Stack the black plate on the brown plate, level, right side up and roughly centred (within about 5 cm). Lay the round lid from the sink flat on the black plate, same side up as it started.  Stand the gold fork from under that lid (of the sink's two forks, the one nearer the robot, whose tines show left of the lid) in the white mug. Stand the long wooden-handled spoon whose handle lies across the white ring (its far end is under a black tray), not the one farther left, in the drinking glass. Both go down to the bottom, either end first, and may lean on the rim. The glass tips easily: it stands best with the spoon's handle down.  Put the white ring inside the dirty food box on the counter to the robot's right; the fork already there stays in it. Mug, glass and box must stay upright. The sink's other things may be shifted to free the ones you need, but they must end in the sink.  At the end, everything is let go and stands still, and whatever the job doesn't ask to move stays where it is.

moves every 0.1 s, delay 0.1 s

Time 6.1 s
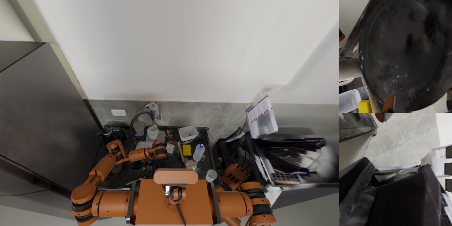C547 R615747362501561579400503499114e629764253 L498779378594523475466570438052e417725351

L510502501497502494500e500509495
L505503501497501493488e494513494
L502504501497500493488
L501502500497500493493
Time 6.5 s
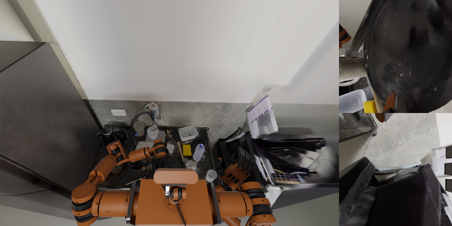C547 R615747362501561579400503499114e629764253 L500780379595514472471571436041e416728350

L500502500497499494489
L500501500498499496493
L500501500498500496491
L500501500499500497500
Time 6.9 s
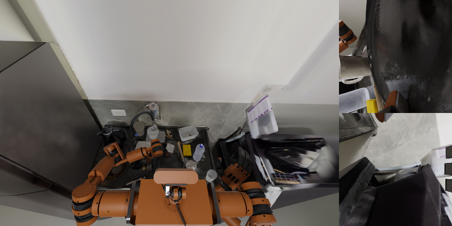C547 R615747362501561579400503499114e629764253 L501781379596506472476571434021e412730349

L499501501499500498500
L500500501
hold
hold
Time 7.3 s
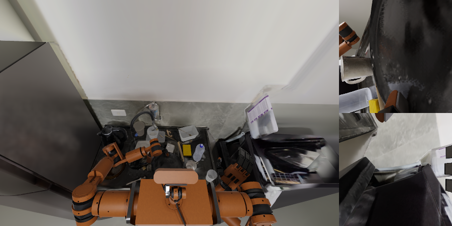C547 R615747362501561579400503499114e629764253 L500781379596505472477571433019e410731349

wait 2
L501497500500500497500
L501494500499500494500
L501489499499500492500
L501487498499500491500
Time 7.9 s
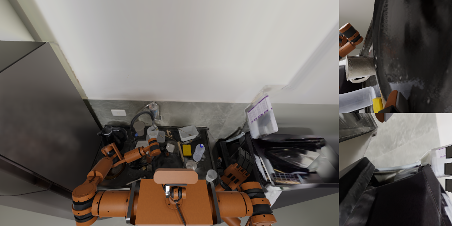C547 R615747362501561579400503499114e629764253 L501779379596497472482572432019e407732348

L500484497498501490500
L501480496499502490500
L500479496499502492500
L499479496499502494500
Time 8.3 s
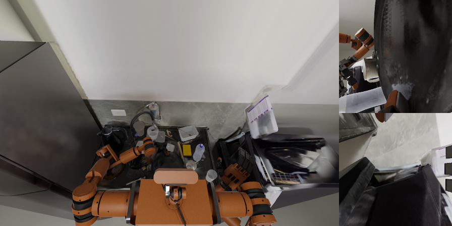C547 R615747362501561579400503499114e629764253 L501771377594484470490572431019e401734347

L499483497500502495500
L499486497500502497500
L499493498
L500498499
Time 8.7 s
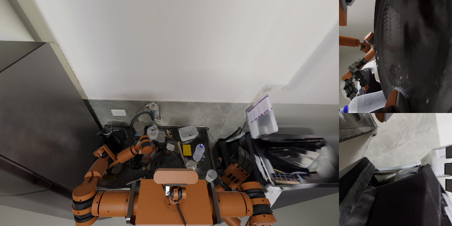C547 R615747362501561579400503499114e629764253 L501766375592479467492572431019e399733347

hold
hold
L502498496501506500500
L503497492501511500500
L504495490500515500500
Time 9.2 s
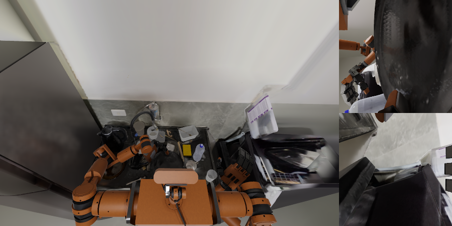C547 R615747362501561579400503499114e629764253 L501765374589480460486573433019e400731348

L505495487500518500500
L507493484501522500500
L508492482501526500500
L505492480501527500500
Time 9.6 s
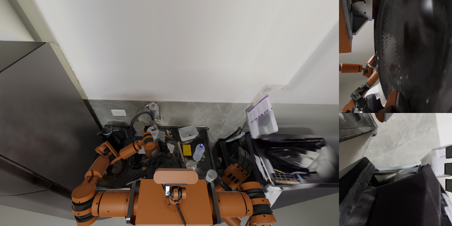C547 R615747362501561579400503499114e629764253 L503763367571480432464573442019e405726352

L503492479501527500500
L498493477500528500500
L493494476500528500500e523493502
L487495474501527501500e519498499
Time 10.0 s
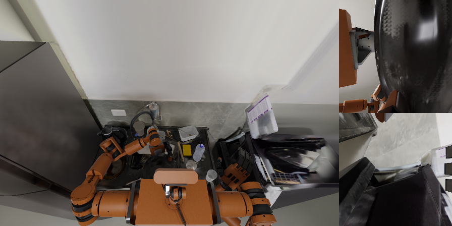C547 R615747362501561579400503499114e629764253 L502760357536481409443573463019e412720355

L482495473501527501500
L477496472500528500500
L474497472500528500500
L470497474500528500500e505505497
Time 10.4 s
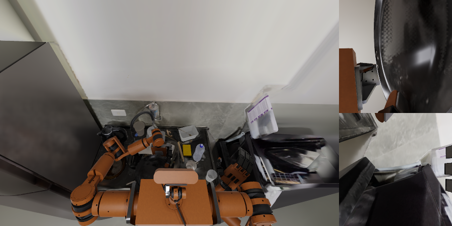C547 R615747362501561579400503499114e629764253 L492758345496482402433573489019e417719355

L466497477500528500500e503508496
L460498482500527500500
L456498486501527499500
L450499491501527499500
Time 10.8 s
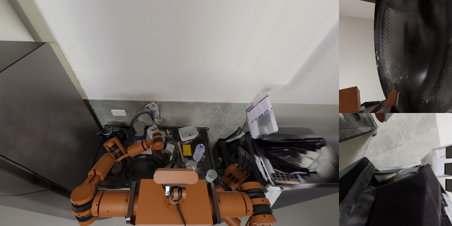C547 R615747362501561579400503499114e629764253 L478757338460482410434574515019e416720354

L445500494502528499500e480508498
L445501498502526499500e478511496
L448502500502524498500
L451504504502522497500
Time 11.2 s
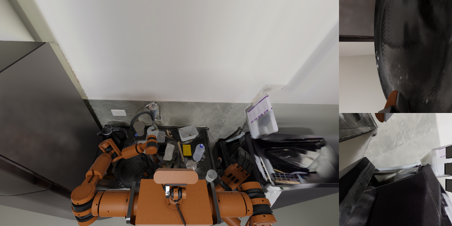C547 R615747362501561579400503499114e629764253 L453758336424487437450574545019e405722354

L455505506502520497500
L459507508503517496500
L462508510503515494500e467508490
L469509510502512494500e469509488
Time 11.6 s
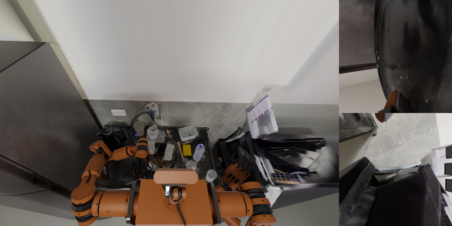C547 R615747362501561579400503499114e629764253 L437760340410493457467574558019e393723352

L474511509502509494500
L480511507502507494500
L484510506502505494500
L490509504501503494500
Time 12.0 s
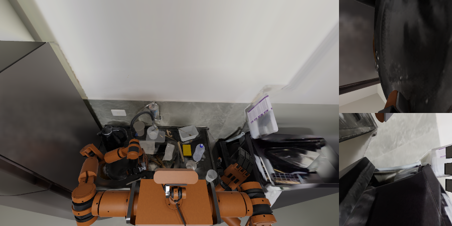C547 R615747362501561579400503499114e629764253 L426764343404504471484575564019e380726347

L495509502501501495500
L497507500501500496500
L499506500
L500503500e493495499
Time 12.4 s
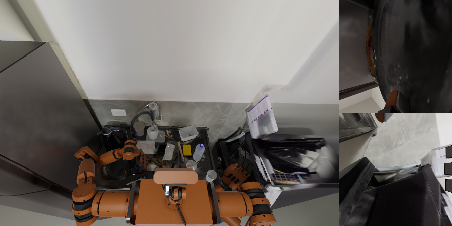C547 R615747362501561579400503499114e629764253 L424767344405509472488575565019e374726344

Le495494501
hold
hold
hold
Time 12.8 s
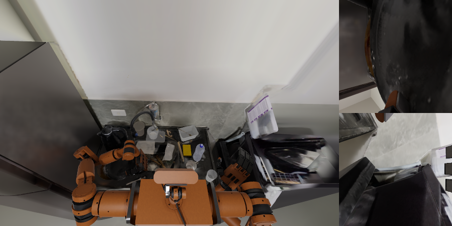C547 R615747362501561579400503499114e629764253 L424768344405510472489575565019e373725344

L501498500502500500506
L502496500504500500506
L503494500504500500516
L503492501504500500518
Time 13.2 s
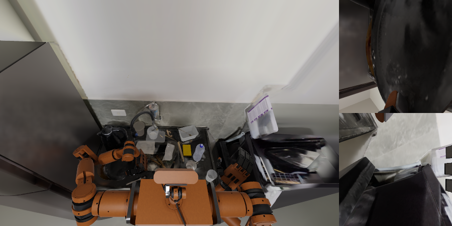C547 R615747362501561579400503499114e629764253 L425767343405511472488573567030e372722345

L502491502503500500519
L502490502502501500517
L502489501501501500519
L503487502500500500514
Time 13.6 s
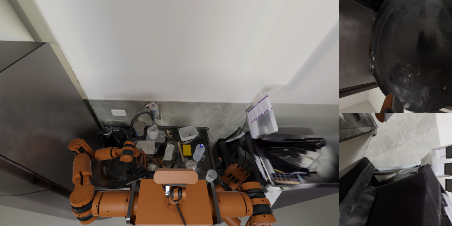C547 R615747362501561579400503499114e629764253 L426762344405511473488571570068e371709350

L513490505500500501507e523514507
L523493508500500502500e537523510
L534497511499500503500
L539498513499500503500
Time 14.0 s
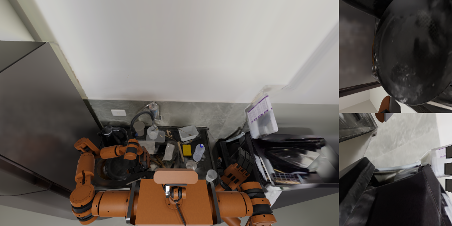C547 R615747362501561579400503499114e629764253 L433759347404509472487571570074e380712353

L541499513500500503500e555514508
L539500513500500504500e556517504
L535503509499500505484
L530504508499500506484
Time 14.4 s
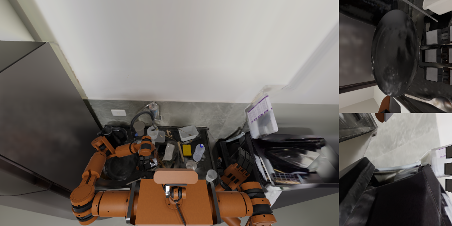C547 R615747362501561579400503499114e629764253 L451759353404503472482570569055e403716356

L521505506499500506487e539510495
L515506505499501506483e533514492
L505507500499500505487
L497506499500500504483
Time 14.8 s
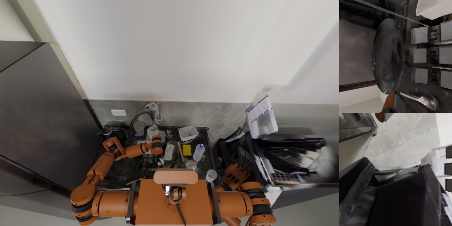C547 R615747362501561579400503499114e629764253 L457761355404495472477569568022e415719355

L493504500500500503494
L494503499500500502491e504513493
L497502499e505513494
hold
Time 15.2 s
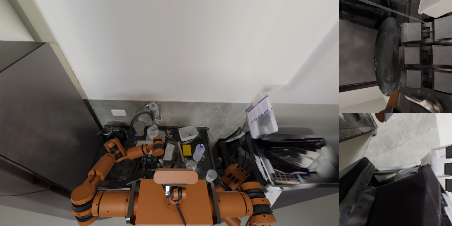C547 R615747362501561579400503499114e629764253 L454763354404491473474568568016e416721354

hold
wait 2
L497500504500497500500
L494501508499493501500
L490501512499490501500
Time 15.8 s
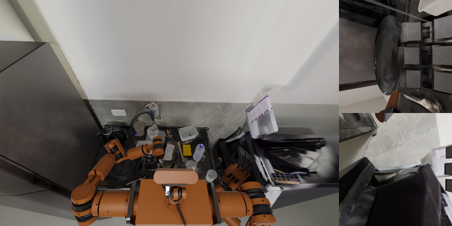C547 R615747362501561579400503499114e629764253 L453763355406490468471569566016e415723353

L488501515500488500500
L486500512500489500500e491507498
L485500508500491501500e492510496
L483500501500494501500
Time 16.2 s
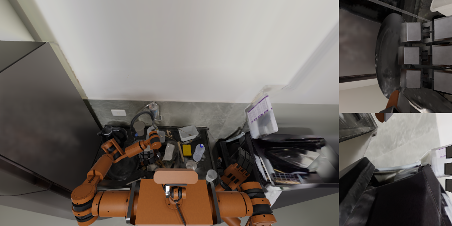C547 R615747362501561579400503499114e629764253 L449763361411490455461568562016e412723353

L481500496
L481499494
L481499493
L480499493
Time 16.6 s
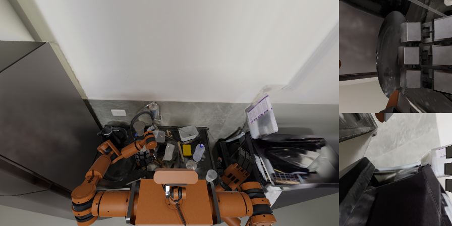C547 R615747362501561579400503499114e629764253 L441763359413490452459568561015e406726352

L480499492
L480499492e485509494
L481500493e485508494
L481500493
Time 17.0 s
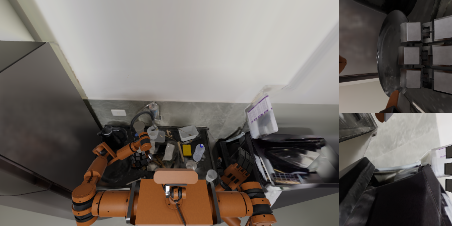C547 R615747362501561579400503499114e629764253 L432762355413490452459568560015e398728350

L481499493
L484499494
L487500495
L493500497
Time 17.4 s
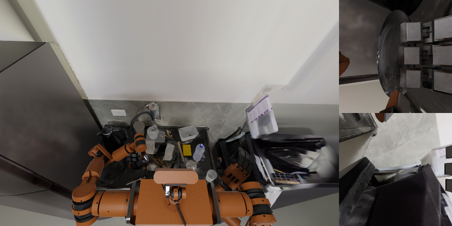C547 R615747362501561579400503499114e629764253 L426762353413490452459568561015e392730348

hold
hold
hold
L511501506504503498500
L521501511508507496500
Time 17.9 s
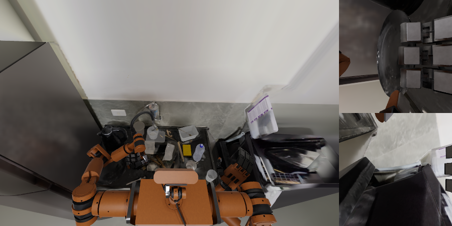C547 R615747362501561579400503499114e629764253 L426762353412491453460568562015e393730348

L530502515511510494500
L535502519513512493500
L543503523516514491500
L550503526519516490500
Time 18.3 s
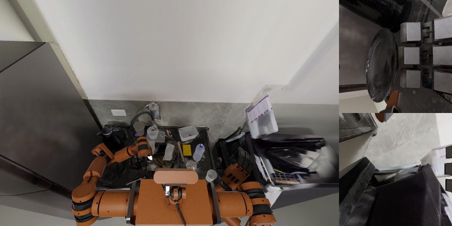C547 R615747362501561579400503499114e629764253 L441764361405509469480557579015e399729350

L552504527519518489500
L551504527519520488500
L548505527517521488500
L547506526515522488500e492502498
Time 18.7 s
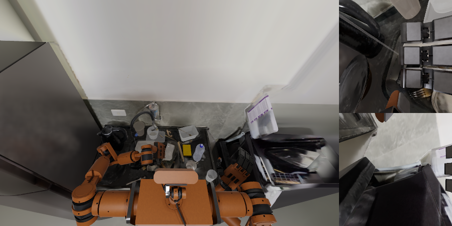C547 R615747362501561579400503499114e629764253 L463765374404529504514533593015e402729350

L543507525512525487500e483502497
L540508525511527487500
L539508522510526487500
L537509518508527487500
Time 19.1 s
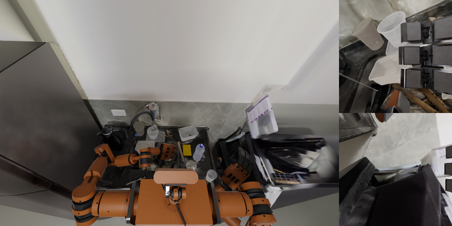C547 R615747362501561579400503499114e629764253 L481767384421541546554510584016e394730348

L535507507507527486500
L534505497506525485500e469492496
L533502483505525484500e469490496
L531498475504524483500
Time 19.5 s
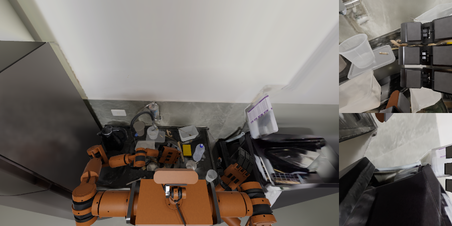C547 R615747362501561579400503499114e629764253 L494770385451547573580491559016e384730345

L530496461502523481500
L528496452500523481500
L524495452495521481500
L520495455491518481500
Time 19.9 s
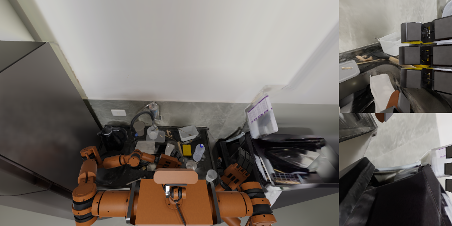C547 R615747362501561579400503499114e629764253 L508767366500550586590462523016e375732340

L514493462486516482510
L510492468483514483510e510527480
L505492475479511483513
L500493482476509485513
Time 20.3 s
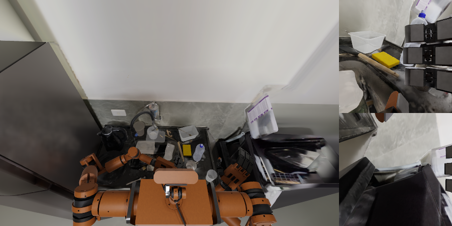C547 R615747362501561579400503499114e629764253 L513764354531565570581444517035e378743332

L496495490476507489513
L493497494477505493512
L490501500480502497520
L489505505483500501519
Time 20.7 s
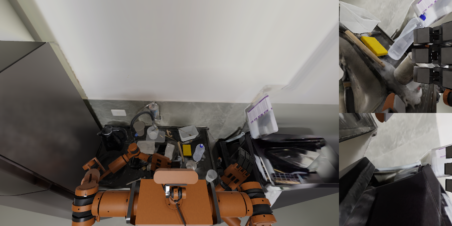C547 R615747362501561579400503499114e629764253 L510763351543580543576443530061e381748329

L487509510486498506523
L485512513488497510517
L486512514491497510523
L488511513493498509517
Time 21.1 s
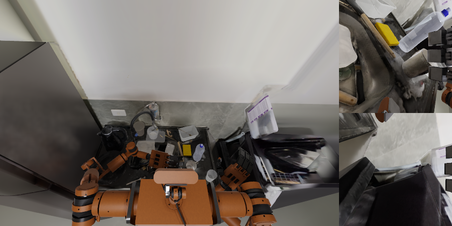C547 R615747362501561579400503499114e629764253 L504767356532591528580459543097e379746329

L490509510494498507506
L492507509495498506500
L496504505498499503500
L499501502
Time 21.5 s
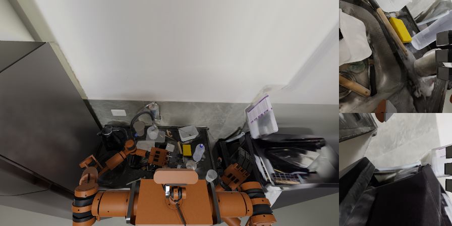C547 R615747362501561579400503499114e629764253 L501770359524594522582468547103e377743331

hold
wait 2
L500503500497501502500e501496505
L498511502491501507500e502486515
L492520508486500512500e502473526
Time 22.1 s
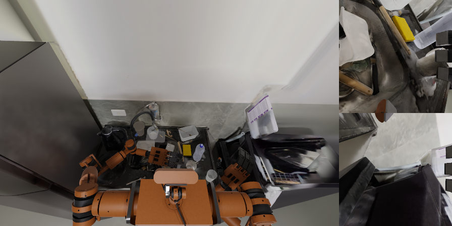C547 R615747362501561579400503499114e629764253 L501772359521596518584473547103e377741334

L484525517484498516500e502463531
L477525527485496519500e503458531
L474519532489495517500e503462526
L481511525494495511500e502474516
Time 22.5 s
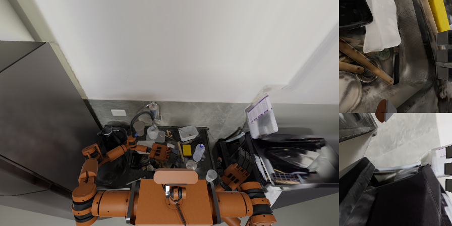C547 R615747362501561579400503499114e629764253 L491784368494600495584508554103e378727345

L492503511498498504500e500489506
L499500502
hold
hold
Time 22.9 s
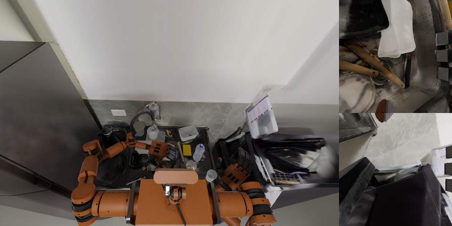C547 R615747362501561579400503499114e629764253 L490784371490599493583512555103e379722348

hold
L500501500
L500502499500500501500
L500504499500500502500
L500504499501500503500
L500505499
L500505499501499502500e499506497
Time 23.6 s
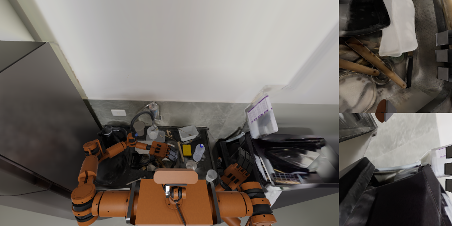C547 R615747362501561579400503499114e629764253 L490786370488599493582514555103e379722348

L500509499e501509496
L500511499500500502500
L500515500
L501517501
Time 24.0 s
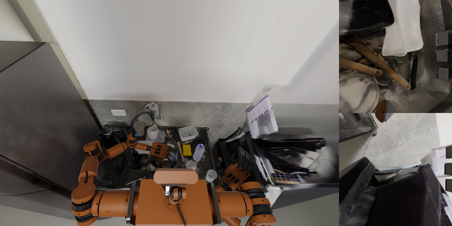C547 R615747362501561579400503499114e629764253 L490790371485599494581516556103e380724347

L500519500
L500519500
L501516500
L502512499
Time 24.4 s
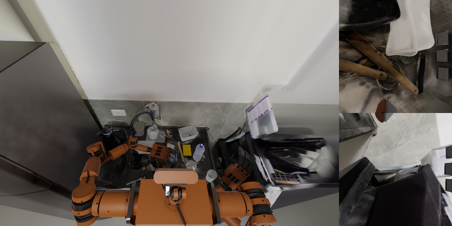C547 R615747362501561579400503499114e629764253 L489798371484599494581517556103e383728347

L503506498500500500479
L503502497500500500479e501505497
L503500499501501500487e502504498
L502500502501501500481
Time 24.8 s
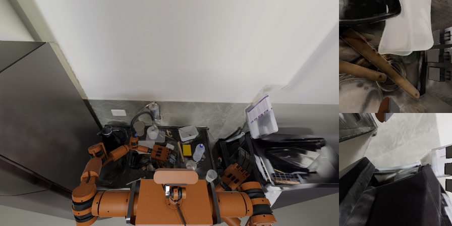C547 R615747362501561579400503499114e629764253 L491799370484599494582516555071e385729346

L501502507501501501488
L501503510502501501484
L502502506503503499496
L504500502503505498494
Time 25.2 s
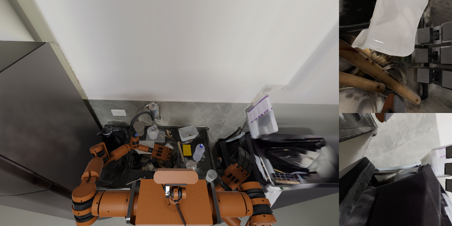C547 R615747362501561579400503499114e629764253 L491801372483599496583516554044e388730347

L506499496504507498506
L508498492505507498500
L504499494502504499500
hold
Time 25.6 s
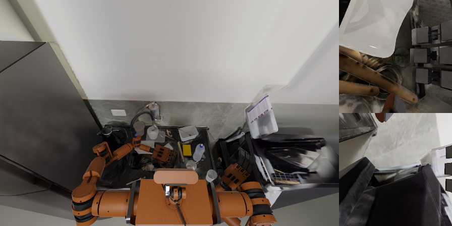C547 R615747362501561579400503499114e629764253 L494800371487599503588510547044e392730348

hold
hold
hold
L498502499502497500507
L495505498504494500507
